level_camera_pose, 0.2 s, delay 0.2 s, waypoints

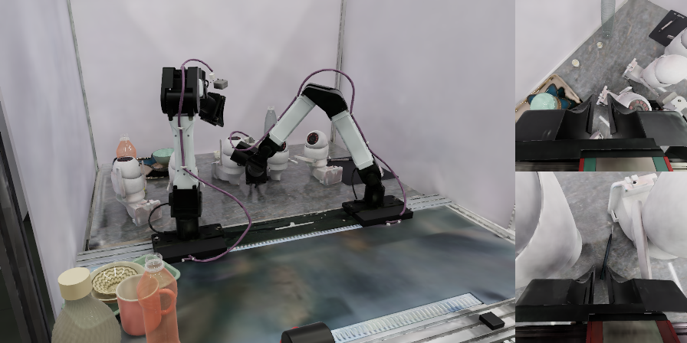R -11 565 1333, -10 50 86, 99 -1 12, 22. L -148 356 1421, 40 48 78, 87 6 -48, 25. Camera 584, 0 37 93, 100 0 0
R497641583490550586599499512022 L463589605540548578587506452025

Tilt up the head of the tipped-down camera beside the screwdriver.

R497631578489549586599499513022
